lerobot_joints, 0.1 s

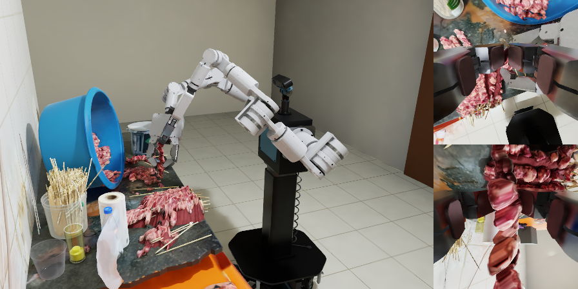R joints 28 92 121 44 13 50 116, 677 104 922, 29 65 -70, -92 40 -1, 19. L joints -47 98 3 -37 -110 94 -33, 666 105 1053, 49 -15 -86, -30 -96 -1, 14. Torso joints 20. Base. Head 0 26. Camera 883 1755 1640, -26 -90 -34, -96 28 0
{"right_j1.pos": 28.3, "right_j2.pos": 92.0, "right_j3.pos": 120.9, "right_j4.pos": 43.8, "right_j5.pos": 12.7, "right_j6.pos": 50.1, "right_j7.pos": 116.3, "right_grip.pos": 19, "left_j1.pos": -46.7, "left_j2.pos": 97.6, "left_j3.pos": 2.7, "left_j4.pos": -37.1, "left_j5.pos": -110.4, "left_j6.pos": 94.3, "left_j7.pos": -33.1, "left_grip.pos": 13, "t1.pos": 19.9, "forward.pos": 0.0, "left.pos": 0.0, "turn_left.pos": 0.0, "pan.pos": 0.0, "tilt.pos": 26.3}

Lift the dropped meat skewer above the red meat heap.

{"right_j1.pos": 28.4, "right_j2.pos": 91.9, "right_j3.pos": 121.1, "right_j4.pos": 44.3, "right_j5.pos": 12.8, "right_j6.pos": 49.7, "right_j7.pos": 116.1, "right_grip.pos": 18, "left_j1.pos": -46.3, "left_j2.pos": 97.6, "left_j3.pos": 2.7, "left_j4.pos": -36.8, "left_j5.pos": -110.6, "left_j6.pos": 94.5, "left_j7.pos": -32.8, "left_grip.pos": 13, "t1.pos": 19.9, "forward.pos": 0.0, "left.pos": 0.0, "turn_left.pos": 0.0, "pan.pos": 0.0, "tilt.pos": 26.3}
